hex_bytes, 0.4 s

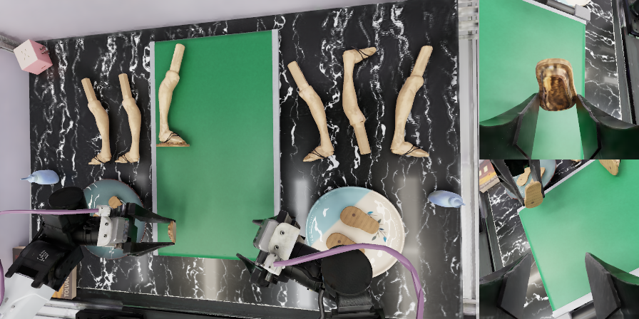R -88 515 -152, -92 29 27, 37 35 86, 62. L -277 583 -165, 95 32 -2, 10 -35 -93, 43. Camera 705, -20 98 -1, 98 20 0

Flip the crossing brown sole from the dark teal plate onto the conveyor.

82E7D68DB9628AB74149788480294377499783AFFF
